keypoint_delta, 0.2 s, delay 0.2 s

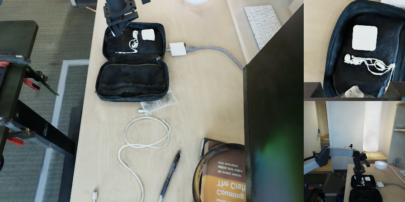R -122 492 533, 23 97 5, 20 1 -98, 33. Camera 542, 1 89 46, 100 -1 0

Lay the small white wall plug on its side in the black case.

R504518501501502463488501528
